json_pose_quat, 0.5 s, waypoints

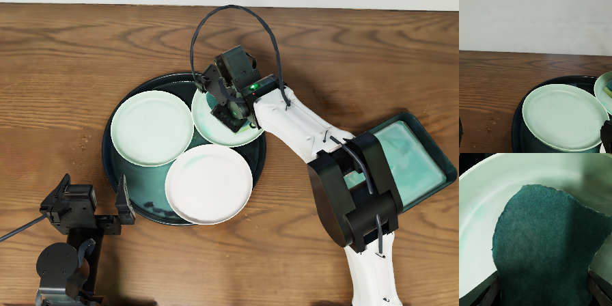R 457 12 45, 38 20 -90, 78 -60 19, 53. L 242 250 175, 99 1 -14, 1 -100 2, 95. Camera 29 16 901, 35 0 -94, 2 -100 1
{"right": {"position": [0.457, 0.012, 0.045], "rotation": [0.003, -0.868, -0.446, -0.218], "gripper": 0.053}, "left": {"position": [0.242, 0.250, 0.175], "rotation": [0.003, 0.756, 0.011, 0.654], "gripper": 0.095}}

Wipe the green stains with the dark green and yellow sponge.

{"right": {"position": [0.463, 0.014, 0.057], "rotation": [-0.014, -0.893, -0.378, -0.243], "gripper": 0.012}}
